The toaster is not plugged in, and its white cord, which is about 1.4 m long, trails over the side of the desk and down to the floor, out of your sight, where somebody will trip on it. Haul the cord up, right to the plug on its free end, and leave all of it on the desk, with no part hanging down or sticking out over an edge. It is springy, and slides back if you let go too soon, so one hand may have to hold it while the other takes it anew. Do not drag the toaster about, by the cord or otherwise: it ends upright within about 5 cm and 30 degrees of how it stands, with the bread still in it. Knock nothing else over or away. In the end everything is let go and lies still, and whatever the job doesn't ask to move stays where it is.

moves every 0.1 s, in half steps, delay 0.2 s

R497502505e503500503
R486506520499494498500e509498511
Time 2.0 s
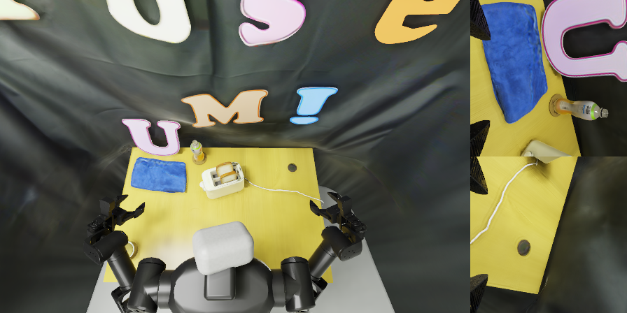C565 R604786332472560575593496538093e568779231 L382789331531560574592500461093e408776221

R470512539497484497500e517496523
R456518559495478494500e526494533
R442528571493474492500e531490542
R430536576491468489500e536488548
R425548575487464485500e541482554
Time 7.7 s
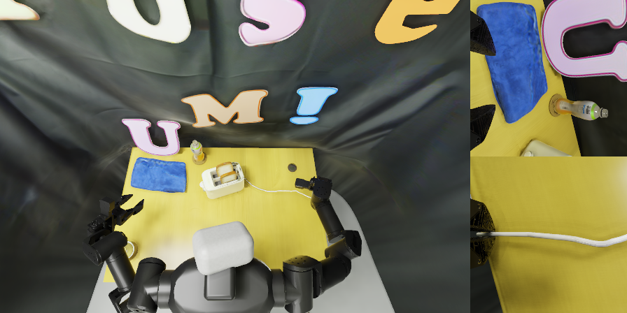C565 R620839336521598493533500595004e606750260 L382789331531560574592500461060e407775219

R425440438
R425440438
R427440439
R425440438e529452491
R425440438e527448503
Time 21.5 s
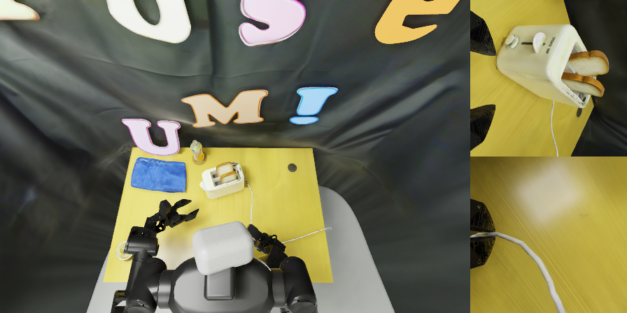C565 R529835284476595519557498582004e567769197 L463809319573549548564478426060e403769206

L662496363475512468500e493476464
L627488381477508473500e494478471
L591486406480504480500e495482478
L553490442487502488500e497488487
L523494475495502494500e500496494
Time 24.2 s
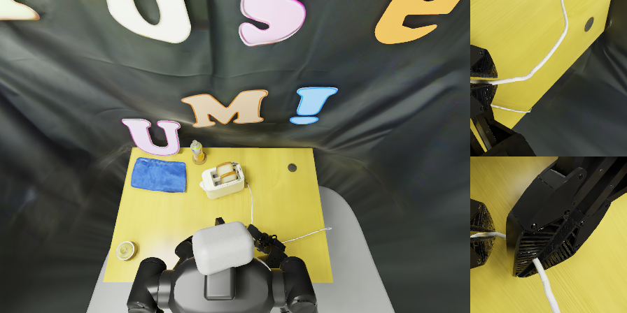C565 R529835284476595519557498582004e567769197 L527817296588534533547447430004e419776209

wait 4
R500500500500500500540
R500500500500500500540
R500500500500500500540
R500500500500500500522
R500500500500500500510
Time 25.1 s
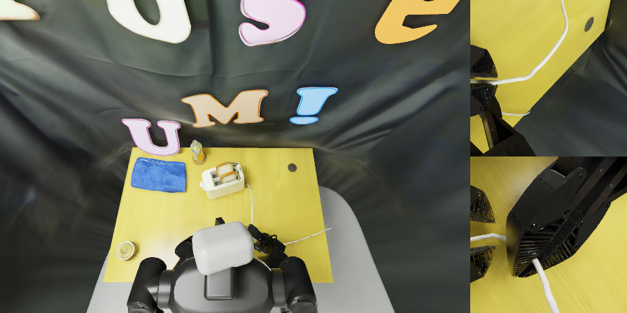C565 R529835284476595519557498582040e567769197 L527817296588534533547447430004e419776209

hold
hold
hold
hold
R520484504506498498500
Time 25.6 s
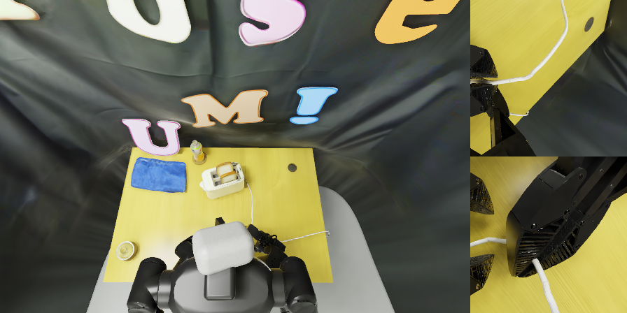C565 R529835284476595519557498582049e568768196 L527817296588534533547447430004e419776209

R539470506512496495500
R570450511520496493500
R589438511526494491500
R603430512528494487500
R603430509525492486500
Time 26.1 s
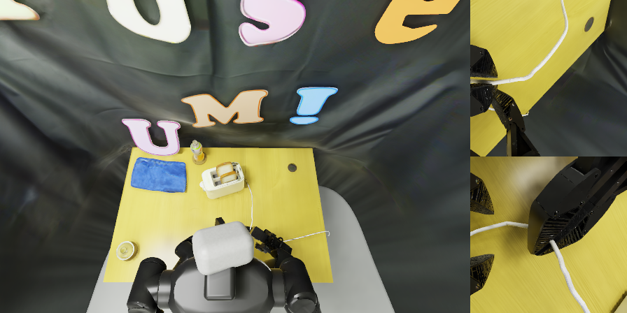C565 R540826287479592532553484583049e574759189 L527817296588534533547447430004e419776209

R604430511526492488500
R608430510528494487500
R613432506525496483500
R613432506525496483500
R611432510527496485500
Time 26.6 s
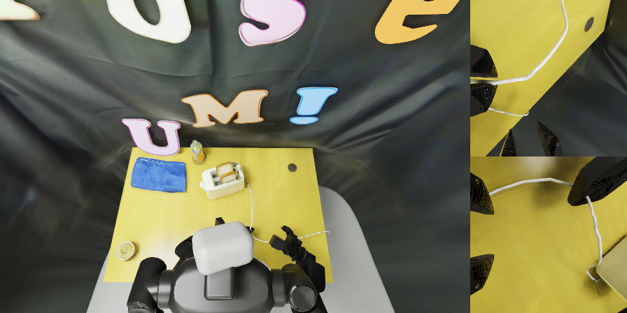C565 R563808291483583553544458579049e581735174 L527817296588534533547447430004e419776209

R616434509525496483500
R576462503514498488500
R534492497503502495500e503484497
hold
hold
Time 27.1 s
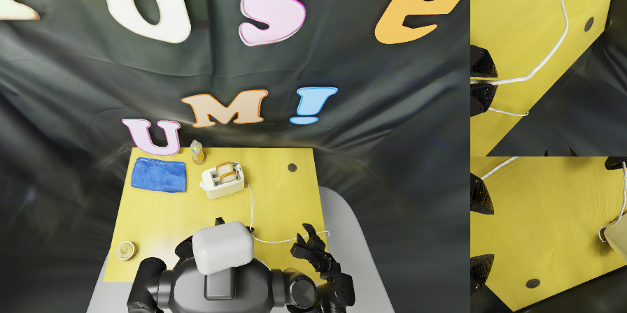C565 R582796293488574566538442572049e577723168 L527817296588534533547447430004e419776209

hold
hold
hold
hold
L496504501e497500503
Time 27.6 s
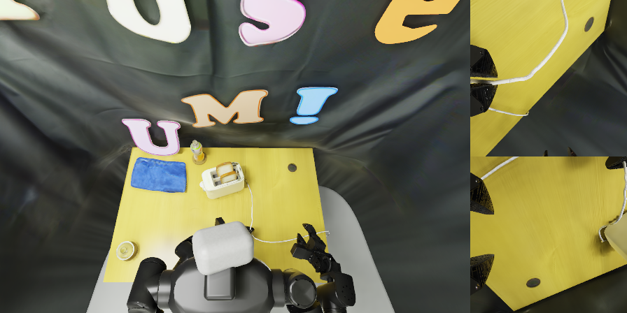C565 R581796293488574566537442572049e577722168 L527817296588534533547447430004e419776210

L487514506494498502497e489500509
L473528515490494506497e479502521
L457540524485492510497e469502532
L444550527482492513497e461502541
L431556533479490515497e455498549
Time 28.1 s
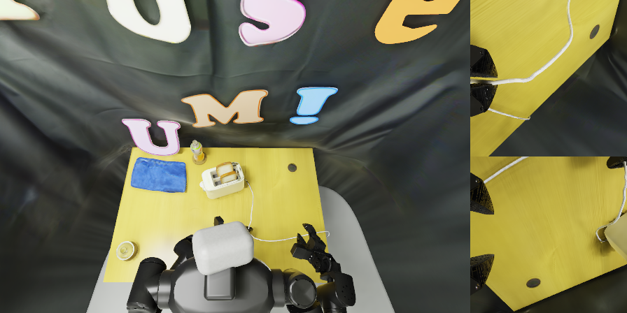C565 R582796293488574566537442572049e577722168 L523822297586539533551443436004e415776213

L419556535477490517497e451496553
L411554537477490520497e450492556
L406546538477490522497e449488557
L404534535479492521497e450484556
L405522534480494520497e452480552
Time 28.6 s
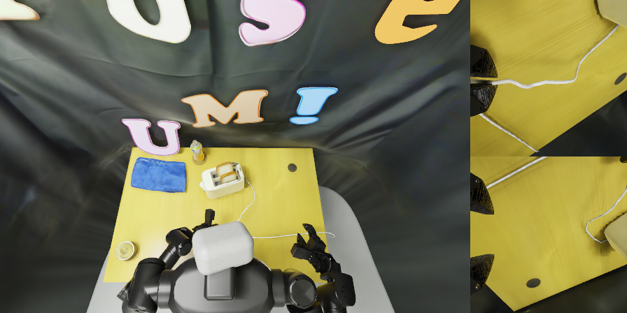C565 R582796293488574566538442572049e577722168 L504835304576558529564438455004e404775225

L410514533484494519497e457478548
L420504529487494516497e461478541
L432500522488494513497e468480533
L449498517492496509497e477484525
L468498515497498505497e486490515
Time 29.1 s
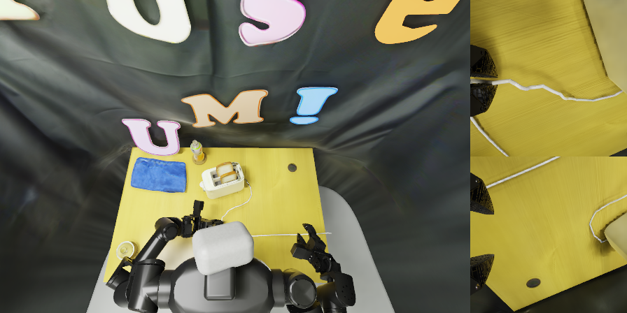C565 R582796293488574566538442572049e577722168 L485838309566572522575442468004e395771235

L485500507e495496507
L493500504
L494500502
L497500503
hold
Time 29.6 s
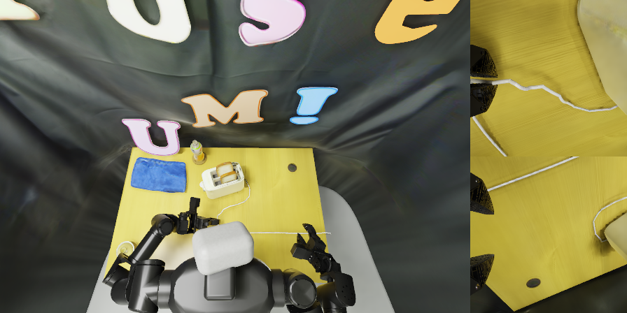C565 R582796293488574566538442572049e577722168 L481838311564574521576443469004e392769238

hold
hold
hold
hold
hold
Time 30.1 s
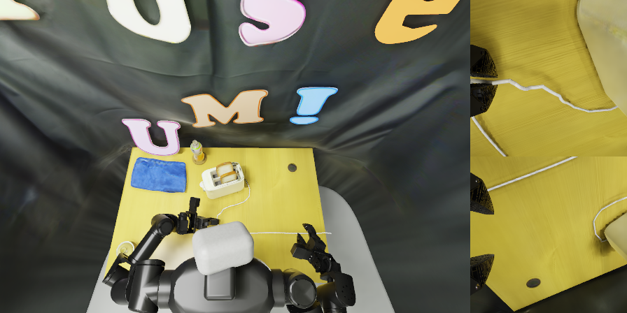C565 R582796293488574566538442572049e577722168 L481838311564574521576443469004e392769238

hold
hold
hold
hold
hold
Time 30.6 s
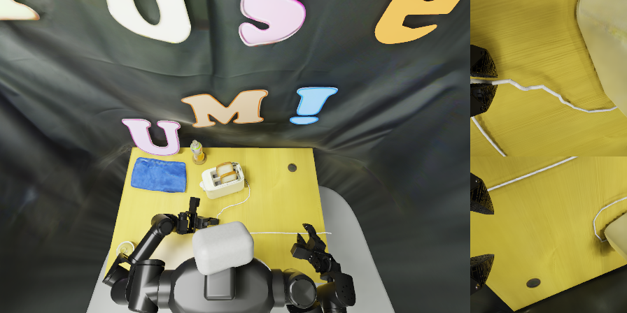C565 R582796293488574566538442572049e577722168 L481838311564574521576443469004e392769238

hold
hold
hold
hold
hold
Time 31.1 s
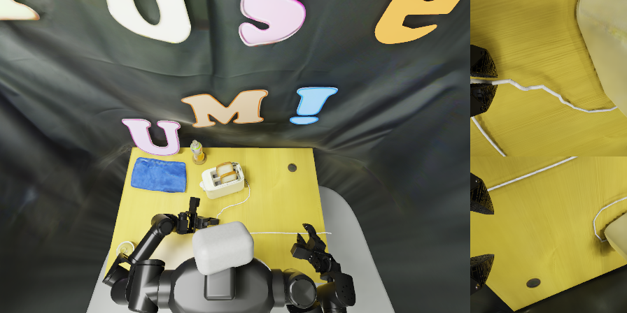C565 R582796293488574566538442572049e577722168 L481838311564574521576443469004e392769238

hold
hold
hold
hold
hold
hold
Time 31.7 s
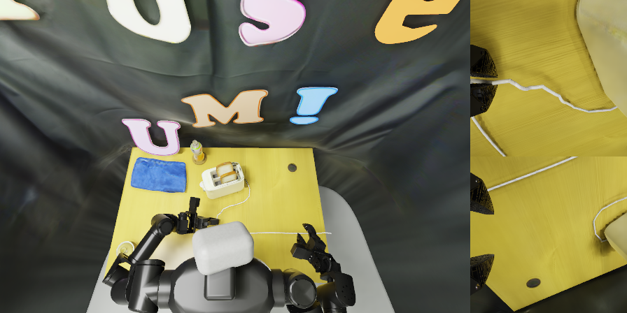C565 R582796293488574566538442572049e578722168 L481838311564574521576443469004e392769238

hold
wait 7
R500512500497498500500e510506505
R500544500490492501500e531524521
R500586500479484500500e561544543
R506620500469478495500e583560569
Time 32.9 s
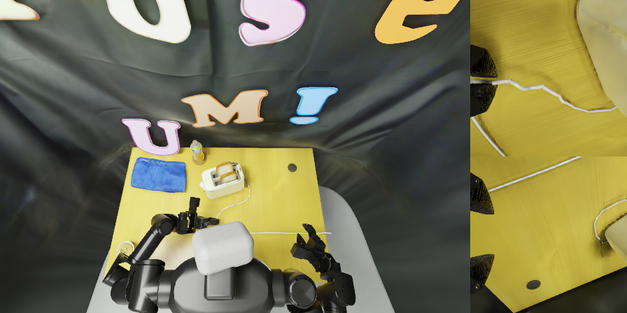C565 R581800292486576563536444575049e582725172 L481838311564574521576443469004e392769238

R518638500461472489500e595562592
R543642500457470481500e599556612
R579628503455470470500e597540628
R615604504455474460500e588522633
R644568511460478453500e575504628
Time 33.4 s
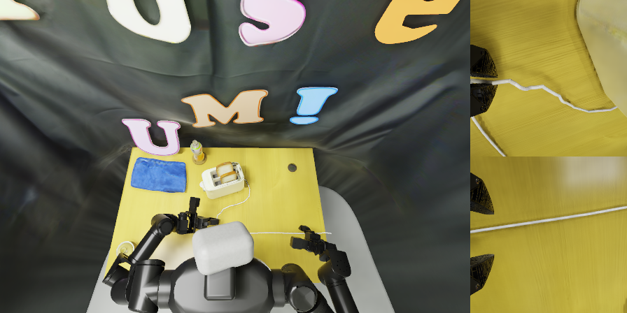C565 R591833290488595528510473596049e602735192 L481838311564574521576443469004e392769238

R651532516467484455500e557490609
R633504517476490463500e540484584
R587494515486496475500e523488551
R535496507495498488500e508494522
R504500502
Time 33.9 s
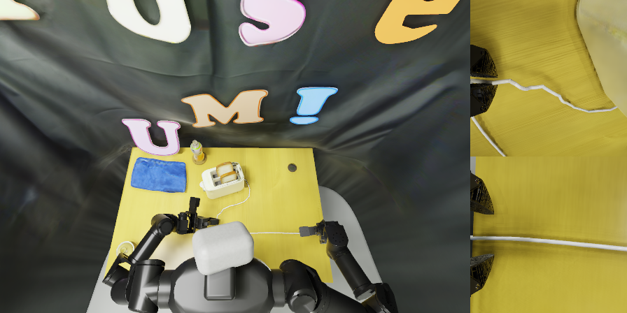C565 R623842293520598502494499600049e616735215 L481838311564574521576443469004e392769238

hold
hold
hold
R501502502500500500490
R501506502500500500490
R503508500500500500492
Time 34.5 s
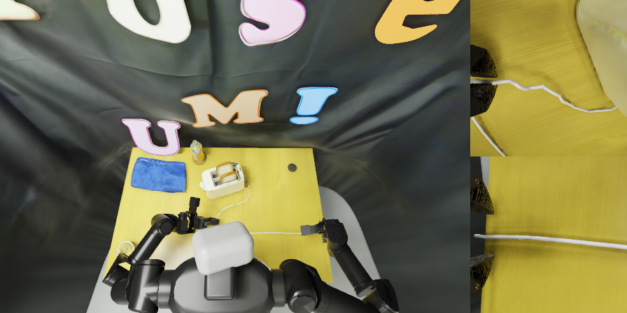C565 R624842293521598501493500600048e617735218 L481838311564574521576443469004e392769238

R503508500
R504508502
R503510503
R500506500500500500460
R500502500498500501460
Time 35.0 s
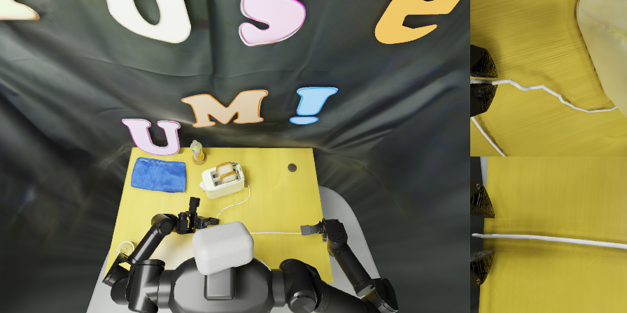C565 R625844293521598502493500600040e617735218 L481838311564574521576443469004e392769238

R500500500500500500469
R500500500500500500489
hold
hold
hold
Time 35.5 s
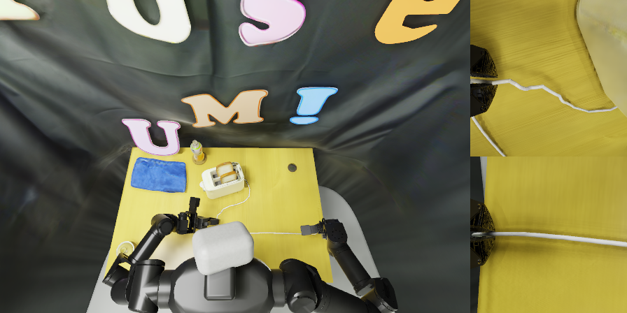C565 R625844293521598501493500600004e617736219 L481838311564574521576443469004e392769238

hold
hold
hold
hold
hold
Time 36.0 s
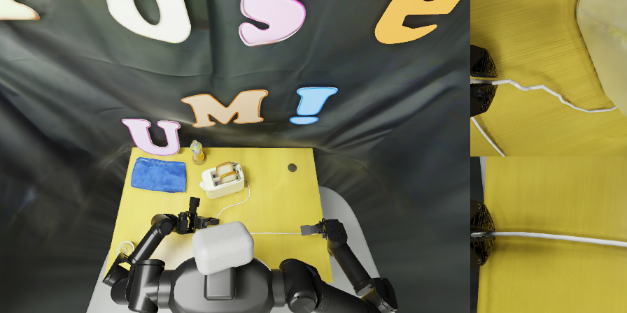C565 R625844293521598501493500600004e617736219 L481838311564574521576443469004e392769238

hold
hold
hold
L500500500500500500536
L500500500500500500536
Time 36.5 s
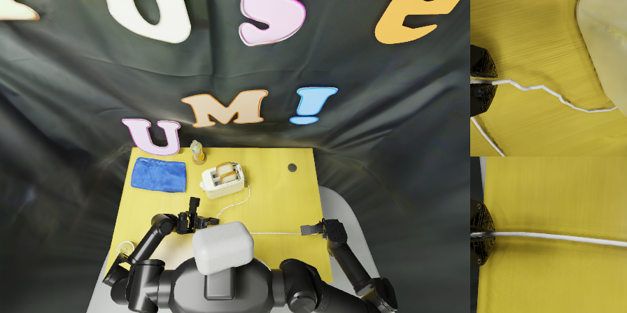C565 R625844293521598501493500600004e617736219 L481838311564574521576443469004e392769238

L500500500500500500530
L500500500500500500512
hold
hold
hold
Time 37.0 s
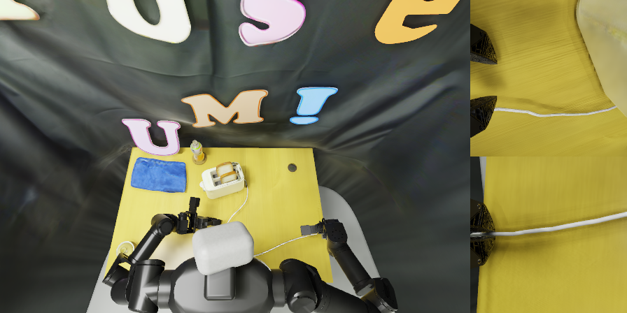C565 R625844293521598501493500600004e617736219 L481838311564574521576443469039e392769238

hold
R487488509504500502497 L490488498
R470474518508500506497 L480476499
R445454531513500510497 L465460496
R430440539518500511497 L456448495
R422436544520500514497 L449442496
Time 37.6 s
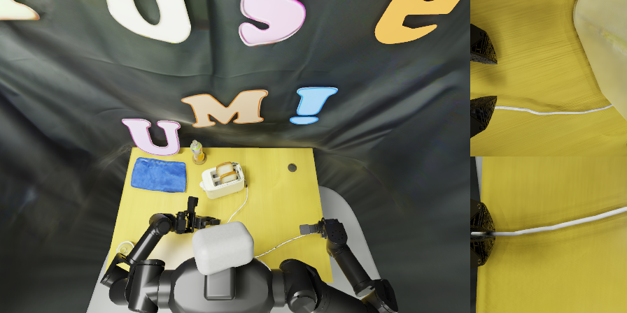C565 R619840296517598506493495600004e616736216 L478833311564574521576443470039e389766237

R422436544520500514497 L449442496
R422434544519500513497 L449444496
R420434542519500513497 L449444496
R420434545520500514497 L449444496
R420434545520498514497 L449444496
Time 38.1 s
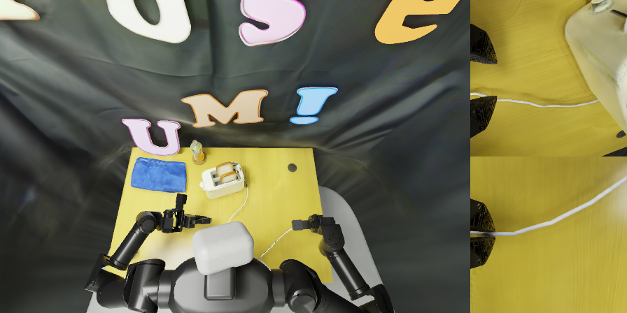C565 R600824307506597522495478597004e613738212 L466818310564574521576442470039e379757236

R422432544519498513497 L449444496
R422432544519500513497 L449444496
R419434543520500514497 L451442495
R419436543520498514497 L451442495
R419434543519498513497 L451444495
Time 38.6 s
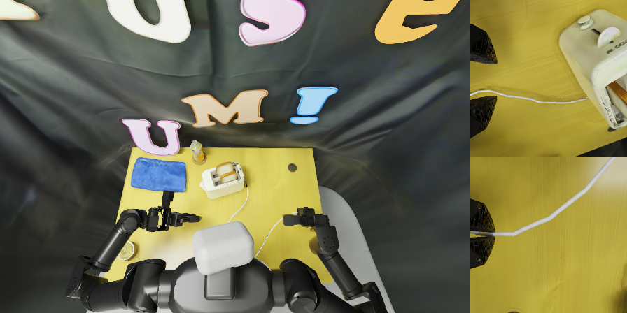C565 R580808317495592538499462593004e611743212 L454803309564574521576443470039e370746234

R417432545519500513497 L449444496
R447458527511498509497 L469466498
R478486508504496505497 L489490502
hold
hold
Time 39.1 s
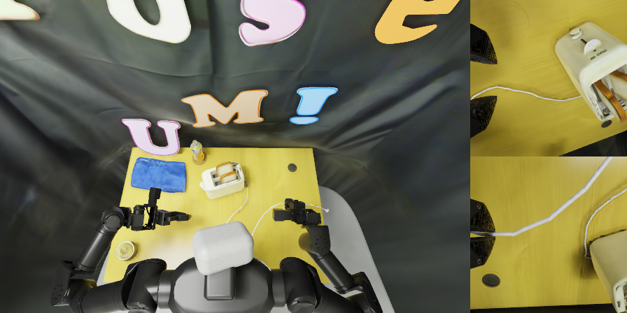C565 R566796325486587548502452588004e609748217 L446792309564574522576443469039e366738231

hold
hold
R497510497498502501497e495506497
R485538489497508508497e482520492
R462576474489514518497e463540482
R432608458482518526497e445556479
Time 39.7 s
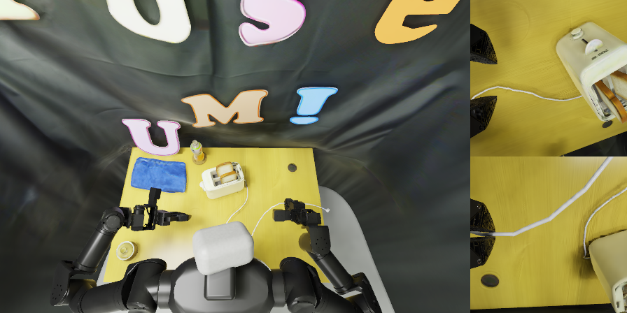C565 R565799324485587548505452588004e606751216 L446792308564574521576443469039e366738231

R398622448481518530497e428566478
R363626436479516531497e412568478
R332616431478512532497e403566483
R310594429479506531497e400560488
R306568434484502527497e404550493
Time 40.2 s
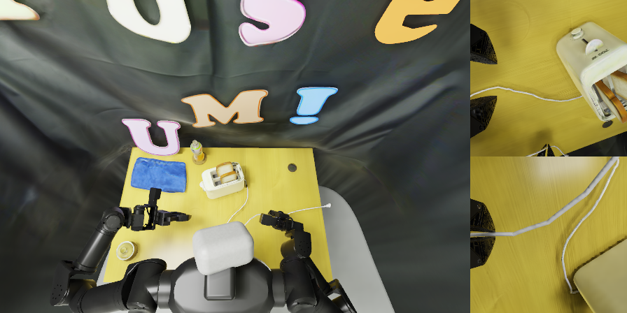C565 R539828312471588537529471591004e590764211 L446792308564574521576443469039e366738231

R322542440487498525497e415536496
R356520452492498518497e433526499
R413508472495498510497e459514501
R460502487e483506502
R493500498
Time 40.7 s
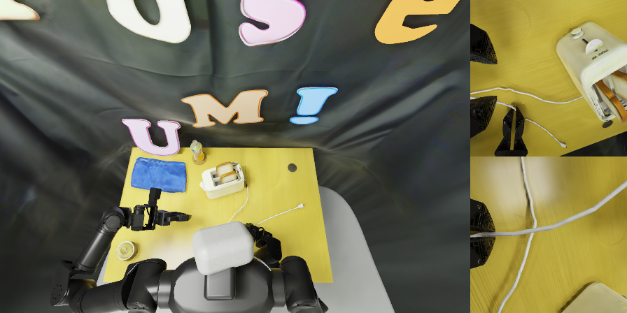C565 R501838299456585529534486593004e572773209 L446792308564574521576443469039e366738231

R499500498
hold
hold
hold
R499500498500500500540
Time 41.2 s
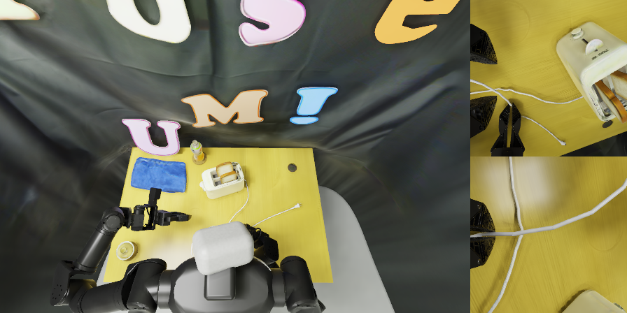C565 R501838299455585529533486593004e570774209 L446792308564574521576443469039e366738231

R499500498500500500540
R500500500500500500539
R500500500500500500522
R500500500500500500510
hold
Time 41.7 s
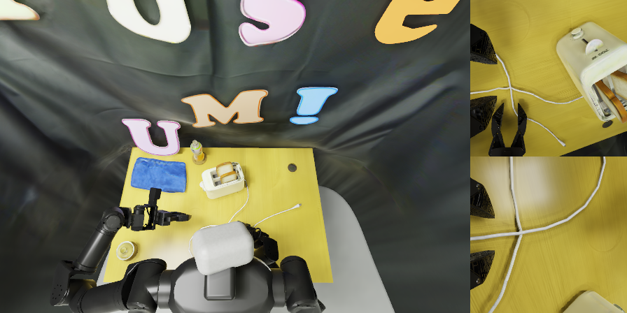C565 R500838299455585528533486593046e570774209 L446792308564574521576443469039e366738231

hold
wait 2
R521486503503498495500
R541474507504496489500
R569454512507494481500
R588438517510492475500
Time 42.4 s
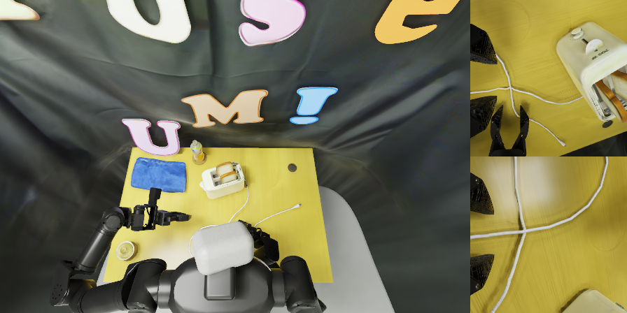C565 R505836299459586529532484594049e574773211 L446792308564574521576443469039e366738231

R595430519511490472500
R594432517511488472500
R595432519513488473500
R598434519512490471500
R599432517511492472500
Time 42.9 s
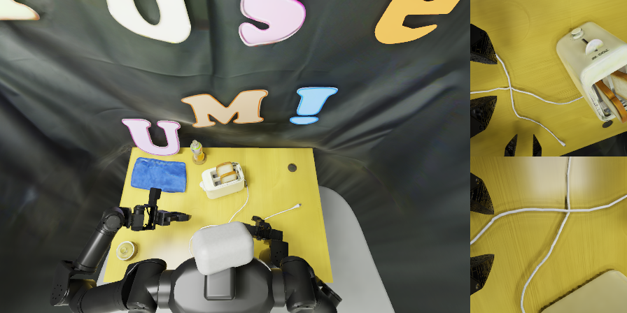C565 R529820303478592534518470594049e590766217 L446792308564574521576443469039e366738231

R599432520511490472500
R602432520512490471500
R601432519512490471500
R559458510507494484500
R518484503503498495500
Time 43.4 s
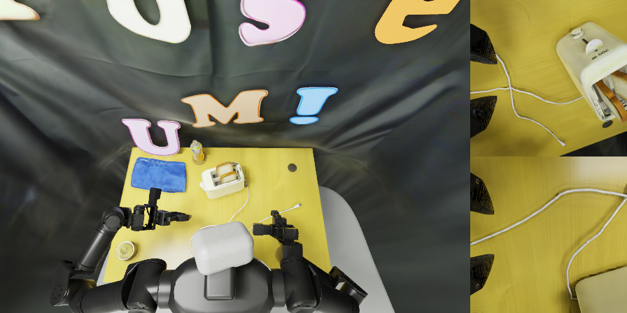C565 R554804307498591541501459591049e606754221 L446792308564574521576443469039e366738231

hold
hold
hold
hold
hold
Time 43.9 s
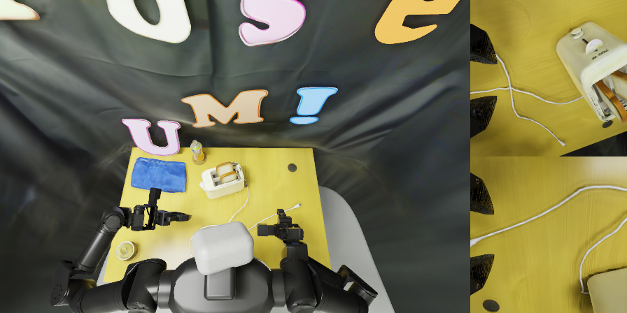C565 R556802307499591542499458591049e610749222 L446792308564574521576443469039e366738231

hold
hold
hold
hold
hold
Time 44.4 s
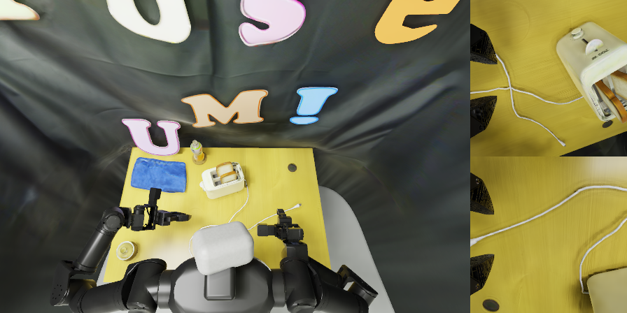C565 R556802307499591542499458591049e610749222 L446792308564574521576443469039e366738231

hold
hold
hold
hold
hold
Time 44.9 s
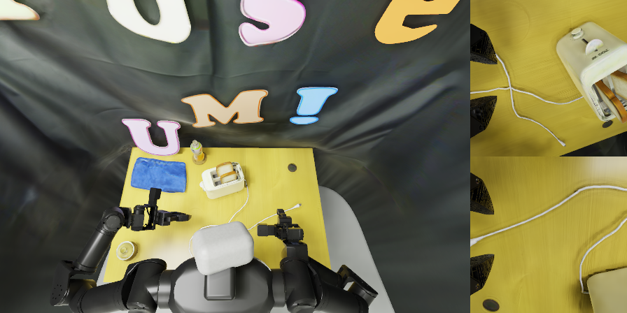C565 R556802307499591542499458591049e610749222 L446792308564574521576443469039e366738231

done
